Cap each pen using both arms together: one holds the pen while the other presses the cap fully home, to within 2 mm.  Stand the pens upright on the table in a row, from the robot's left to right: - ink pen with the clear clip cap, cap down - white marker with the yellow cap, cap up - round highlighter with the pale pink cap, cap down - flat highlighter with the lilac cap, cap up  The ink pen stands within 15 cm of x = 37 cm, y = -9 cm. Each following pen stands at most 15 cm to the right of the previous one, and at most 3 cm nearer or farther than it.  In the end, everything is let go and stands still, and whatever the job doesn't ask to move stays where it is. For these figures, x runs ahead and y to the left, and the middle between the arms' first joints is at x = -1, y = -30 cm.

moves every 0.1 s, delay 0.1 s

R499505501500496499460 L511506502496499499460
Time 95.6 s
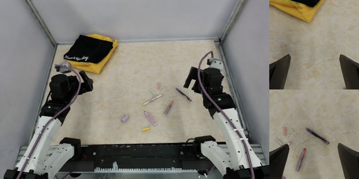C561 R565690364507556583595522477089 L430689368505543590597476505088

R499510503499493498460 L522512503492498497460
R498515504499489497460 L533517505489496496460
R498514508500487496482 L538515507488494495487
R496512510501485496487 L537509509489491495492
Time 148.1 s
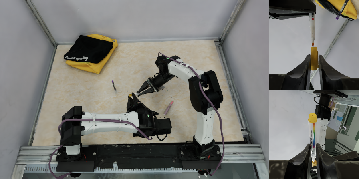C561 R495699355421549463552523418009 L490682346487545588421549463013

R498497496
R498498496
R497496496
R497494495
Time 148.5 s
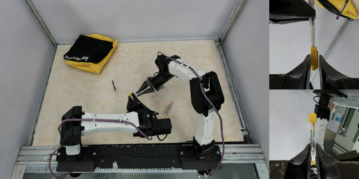C561 R495697354421550464553525419009 L490682346487545588421549463013

R496493494
R496492494
R496491494
R496491494497501500492
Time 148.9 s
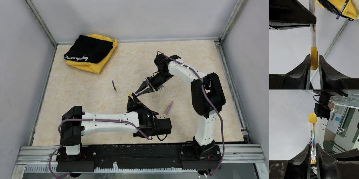C561 R494694353421550464553526419009 L490682346487545588421549463013

R497492494497501501492
R496491493497501501492
R496489492496500503492 L500502499
R495487492496500504492 L501505499499500500490
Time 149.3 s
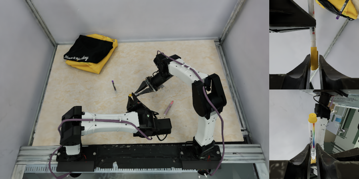C561 R493694352422552465553525419009 L490682346487545588421549464013

R494484491495499506492 L502507499498500499490
R494482490495499507492 L502509499497499499490
R494482490495499507492 L502509499497499499490
R494482490495499507492 L502509499497500499490
R494482490495499507492 L502509499497500499490
R494482490495499507492 L503509499497500499490
R494483490495499507492 L502509498497500499490
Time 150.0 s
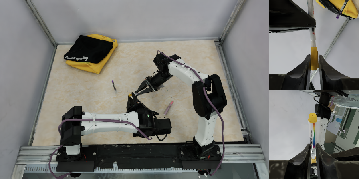C561 R493693352422552465553524419009 L489682346487544589420548464013

R494484490496498507492 L503510498497500499490
R495485491496498507492 L503510498496500498490
R495487492496498507492 L503511498496499498490
R497490494496499506492 L503511499496499498490
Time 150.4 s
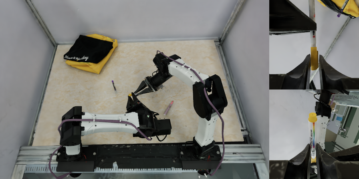C561 R492691351421551464553524419009 L489681345487543589419548465013

R500494498497500505492 L503510499496499498490
R500494498497500505492 L503510500496499498490
R500494499498500504492 L503510500496499498490
R500494500498500504492 L503510500497499497490
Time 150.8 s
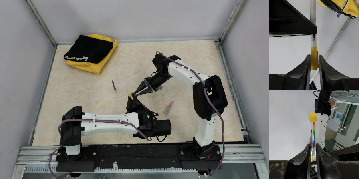C561 R492691350421549463553524418009 L489681345487544589419547465013

R500494500498500504492 L503510500497499497490
R500497501499500503492 L502508501497499497490
R501500502499500501492 L502506501498499498490
R501500502 L501506501498499498490
R502503503500500500492 L501504501
R502505504500501499492 L501502501499499498490
R502506504 L500502501
R503507504 L500501501
R503507504 L500502501
R503507504 L500502501
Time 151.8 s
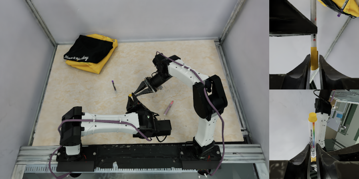C561 R492691350421548463553524418009 L490681345487543589419547465013

R502507505 L500502501
R502507505 L500502502
R502507505 L500502502
R502506505 L500502502
R502506505 L500502501
R502506504 L500501502
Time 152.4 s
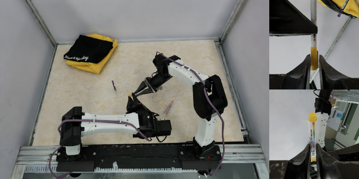C561 R492691350420548463552524418009 L490681345487543589419547465013

R502506504
R501506504
R501506503
R500506502 L498501500
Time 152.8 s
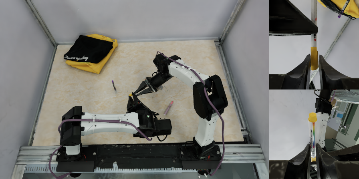C561 R493691350420548464552524418009 L490681345487544589420549465013

R500506502 L498501499
R500505502 L498501499
R500505502
R500504502
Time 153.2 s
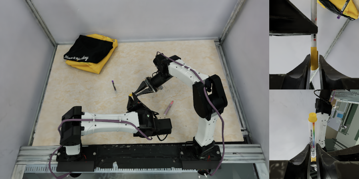C561 R492691351420548463552524418009 L490682346487545589420549464013

R500503501
R500503501
R500503501
R500503501
R500503501
R500502501
R501502501
R501502501
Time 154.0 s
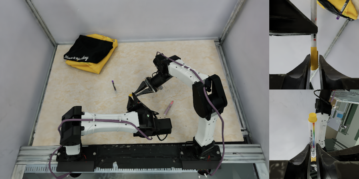C561 R492691351420548463552524418009 L490682346487545588421549463013

R501502501
R500502501
R500502501
R500502501
R501502501501500498524
R501502501501500498524
R508497504501500498522
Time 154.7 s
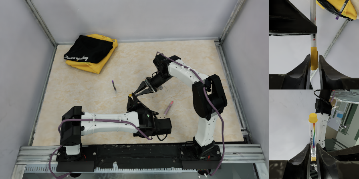C561 R492691351420548463552524418020 L489682345487546588421549462013

R515493507 L502497502503501500490
R522490510503499497500 L503500509501501501490
R527491513505499496500 L504505515498501503490
R530497513511497492500 L506507521496501503490
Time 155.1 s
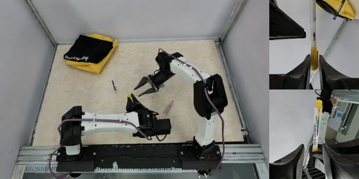C561 R496688353420548465551526418032 L489683345486547587420546462013

R531503513517495488500 L507510525494501504490
R533510515522493484505 L509512527492501505490
R535516518524493482505 L511512527492502505490
R537523521525492480500 L513511528491503505490
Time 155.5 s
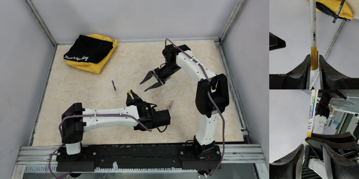C561 R503686358423557471554535424035 L488687352481552584419539457013

R538528523524492478500 L514507529491503503490
R539532527524491477500 L516504529492503502490
R540534529525491477500 L515504530492503502490
R541536531524491476500 L515506529492503503490
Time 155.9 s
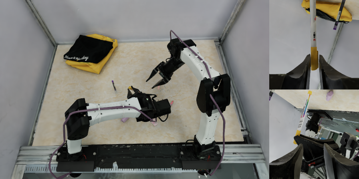C561 R511691365433572482564543436036 L488691360476558578417529453013

R542537533524491476500 L514507528491503503490
R533530529519493480500 L513503522494503502490
R533530531519493480500 L512503520494503502490
R534531533520493480500 L511503520494503502490
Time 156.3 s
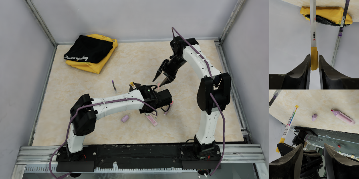C561 R520699370447584490575541448036 L489694367473563573416521451013

R531527531518494482500 L511502518495503501490
R533528535518494480500 L508504520494502502490
R535531536518493478500 L507506519493502503490
R532529532516494480500 L508504517494502503490
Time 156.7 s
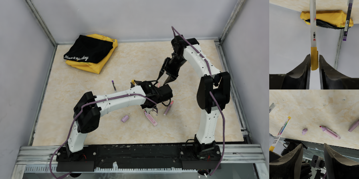C561 R526706376458591499583538458036 L491697372472567569415516449013

R535528536517494479500 L507507516494502504490
R538528537517494477500 L506509515493503504490
R535526533515495479500 L506507513494503503490
R536527533514495478500 L505509513494502503490
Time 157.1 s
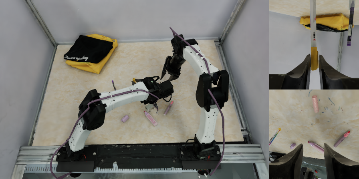C561 R532713383471595508590530468036 L492701375469570564415510448013

R535524531513496478500 L504508511494502503490
R534523529512496479500 L505508510494502503490
R531521525510497480500 L505507508495502503490
R529518522509498482500 L504505507496502502490
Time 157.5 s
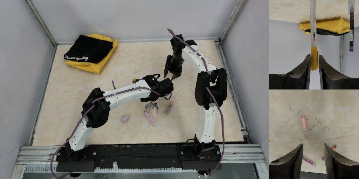C561 R538718390483597516595521475036 L492705378466573560415503448013

R527515519508499483500 L504503506498502501490
R525513517507499485500 L504502506
R524512515506500486500 L504502506
R523512513505500487500 L504503506
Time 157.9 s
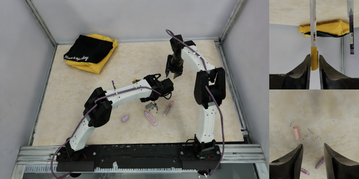C561 R542721394490597521597514479036 L492707378465573558415501448013

R521511511504501488500 L504503506499502500490
R520510511504501488500 L504504506
R521511511504501488500 L504506506
R520510511504501489500 L504505506
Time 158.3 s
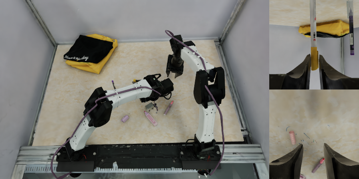C561 R543723395495597522598510480036 L492708378465574558415500448013

R518508510504501490500 L504504506
R516506508504501491500 L504503506
R515506507503501491500 L504503506
R515506506503501492500 L504503505
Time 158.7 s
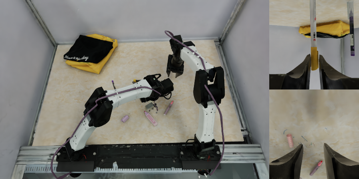C561 R545724396497597523598508481036 L492708378465574558415500448013

R514505506503502492500 L504503505
R513505505502502493500 L503503505
R510503504502502494500 L503501504
R507502503501501496500 L502500502
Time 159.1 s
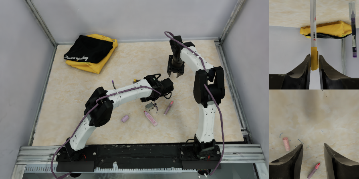C561 R547725397501597525598504481036 L492709379465574558414500449013

R504501501
hold
hold
hold
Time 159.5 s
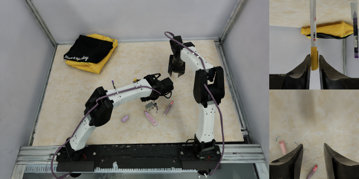C561 R548725398505596526598501480036 L493709380466574558414500449013

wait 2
L500501499
L499503499499500501490
L499505499
L499506499
L499507499
L499507499
L499507499
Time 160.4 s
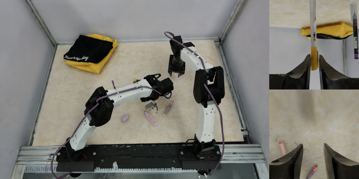C561 R548725398505596526598501480036 L493710380466574558414499449013

L499506500
L500505500
L500504500
L499503499500500500529
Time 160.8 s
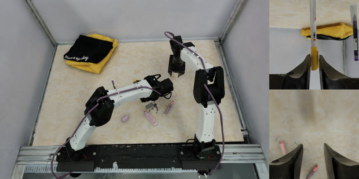C561 R548725398505596526598501480036 L493711380466574558414499449013

L499503500500500500529
L499503499500500500527
hold
hold
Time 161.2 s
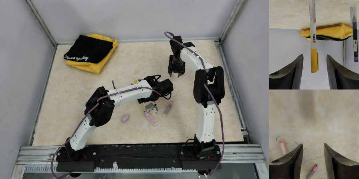C561 R548725398504597525598501480036 L493712380466574558414499449040

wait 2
L502494497
L504490493
R498500500 L506487490500499499500
R496501499 L506485489500498497500
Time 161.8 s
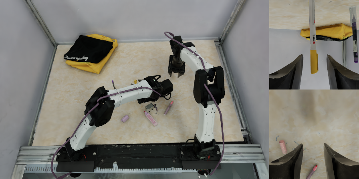C561 R548725398504597525598501480036 L492712379465574557414499449041

R495501498 L509485488501498496500
R494501498 L508489487500498496500
R495502498 L506490489500498496500
R495502497 L506491490501495491500
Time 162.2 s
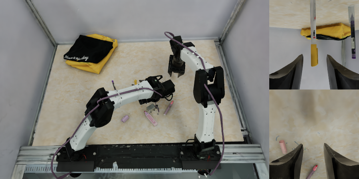C561 R548725398504597525598501480036 L494710377466575557414500449041

R494502497 L507491490501493487500
R493502496 L509491490502492483500
R493502497 L509489492502493485500
R493501498 L508487494502495488500
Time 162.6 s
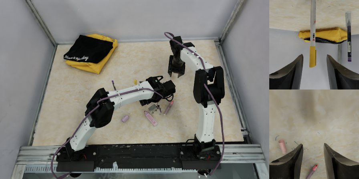C561 R548726397504597525598501480036 L495711375468577555417505445041

R494500499 L505485495502497491500
R495500499 L505484496503498493500
R495500499 L505484497503499493500
R495499500 L504483497503499493500
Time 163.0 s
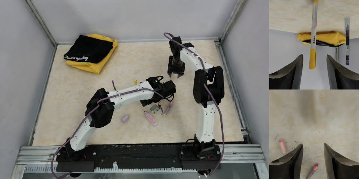C561 R548726396504597524598501480036 L495712374470579554419508443041

R497497502 L504484497503499494500
R499496503 L502487498502499496500
R501496503 L501494499
R501497502
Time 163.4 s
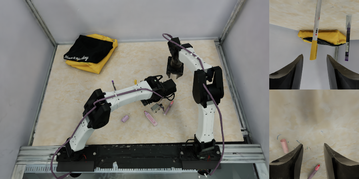C561 R546727396504597524598501480036 L496708373474579556420514442041

R502497501 L500502501
R502497501 L500502501
R502497500 L500502501
R502497500 L500503501
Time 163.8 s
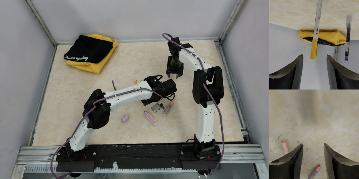C561 R546727397504597525598501480036 L496707373474579556420515442041

R502497500 L499503500
R501497500 L499504500
R501497500 L499505500
R501497500 L499505500
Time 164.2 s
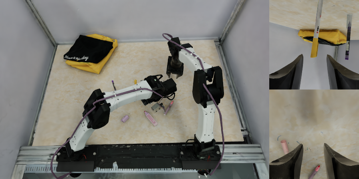C561 R546727397504597525598501480036 L496707373474579556420515442041

R500497500 L500505500
R501498500 L500505500
L500504500
L500502501
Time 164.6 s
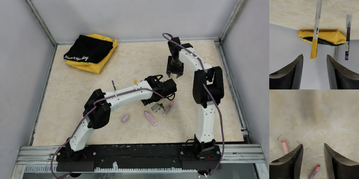C561 R546726397504597525598501480036 L496708373474579556420514442041

hold
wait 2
R499500498 L503500497500496493495
R497501498 L506501493500493485495
R496501497499499500500 L509503489500489479495
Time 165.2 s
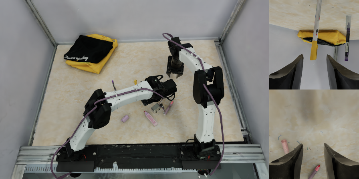C561 R546726397504597526598501480036 L496708373474579555420514441039

R495501496 L512503487501486474500
R494501495 L513500485501484472500
R492501494 L516495484502483469500
R491500494 L518494484502483468500
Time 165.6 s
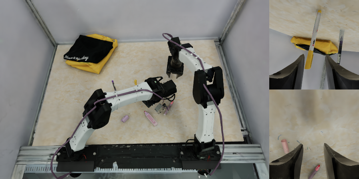C561 R546726396504597525598501480036 L498713370480583551431525432036

R491500494 L519496484501482468500
R491500494 L520499484501482469500
R492500494 L521500485500481469500
R491500494 L522501484500481469500
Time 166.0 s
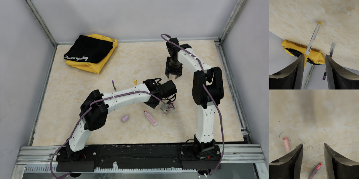C561 R544726395504597525598501481036 L501715366491586549450539423036

R490500495 L523500484500481469500
R489500494 L524499485500480468500
R489500494 L526498486500480468500
R489500494 L527498487499480468500
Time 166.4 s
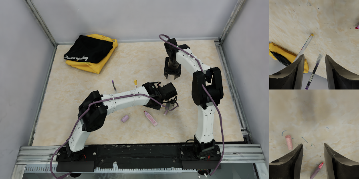C561 R542726394504597525598501481036 L505720361501588548472546416036

R489500494 L528497487499479468500
R488500494 L529497487498479468500
R488500493 L530496487498479468500
R487500493 L531495488498479469500
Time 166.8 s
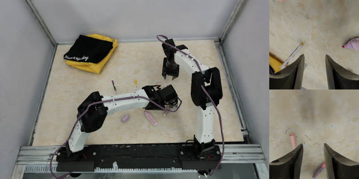C561 R539726393504597526598501482036 L510724358510588547498548412036

R487501493 L531494489498479469500
R487501494 L532492490498478469500
R487501494 L532493490498478469500
R487502494 L532492491498478469500
